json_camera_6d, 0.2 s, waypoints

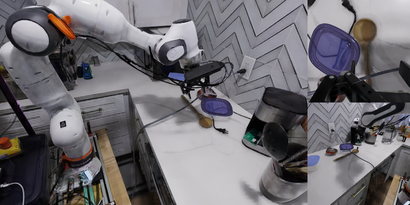R 213 -39 745, 33 74 58, -92 38 4, 71. Camera 582, -1 -82 -57
{"arm": {"position": [0.213, -0.039, 0.745], "rotation": [0.195, 0.551, -0.811, -0.924, 0.382, 0.037], "gripper": 0.071}}

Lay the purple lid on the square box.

{"arm": {"position": [0.214, -0.041, 0.746], "rotation": [0.191, 0.556, -0.809, -0.921, 0.386, 0.048], "gripper": 0.071}}
